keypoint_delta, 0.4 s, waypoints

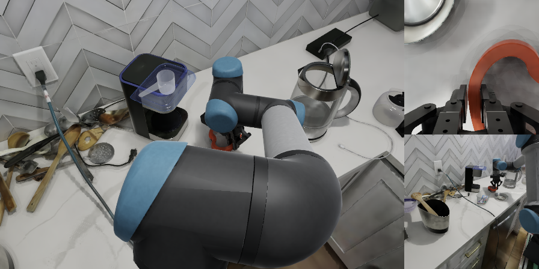R 106 773 523, 14 98 -13, -71 19 68, 12. Camera 819, 1 81 58, 100 -1 0

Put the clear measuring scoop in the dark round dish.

R498502500513497488487503512
